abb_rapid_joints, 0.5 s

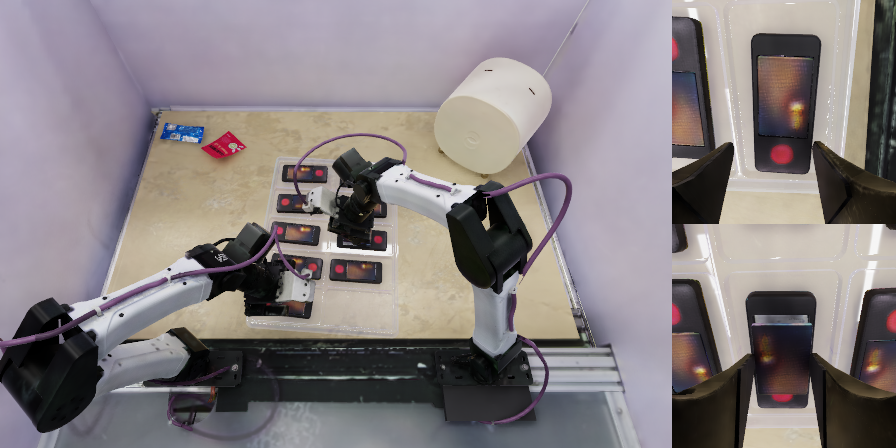R joints 38 117 85 -45 -14 -45, 314 -40 42, 2 33 -94, 100 -10 -1, 44. L joints -39 67 33 -35 20 54, 150 143 47, 3 -47 -88, -99 9 -8, 63. Camera -111 11 859, 48 -1 -88, 0 -100 1
T_ROB_R: MoveAbsJ [37.5,116.5,84.9,-44.9,-14.0,-45.3], vmax, fine, tool0;
T_ROB_R: g_MoveTo 43.5;
T_ROB_L: MoveAbsJ [-38.6,66.8,32.7,-35.2,20.4,53.9], vmax, fine, tool0;
T_ROB_L: g_MoveTo 63.3;

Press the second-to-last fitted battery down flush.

T_ROB_R: MoveAbsJ [37.6,117.0,83.3,-42.8,-14.1,-45.2], vmax, fine, tool0;
T_ROB_R: g_MoveTo 29.7;
T_ROB_L: MoveAbsJ [-38.2,66.3,31.8,-32.8,22.7,55.8], vmax, fine, tool0;
T_ROB_L: g_MoveTo 65.4;
